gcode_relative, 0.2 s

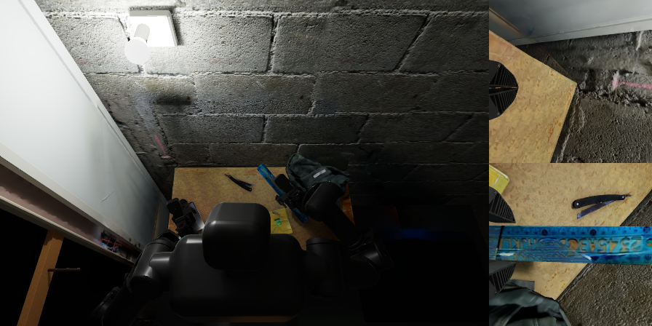R 378 -188 132, 50 21 -84, 65 -73 20, 45. L 351 263 97, 78 24 -59, 36 -93 10, 0. Camera -111 -20 1317, 48 0 -88, -1 -100 -1

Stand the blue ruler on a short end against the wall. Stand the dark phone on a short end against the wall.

T1 G91 G1 X1.0 Y-0.9 Z1.1 A0.0 B-0.3 C-0.2 S0.0
T2 G91 G1 X-1.6 Y-0.6 Z-4.8 A-0.9 B3.0 C0.4 S40.0
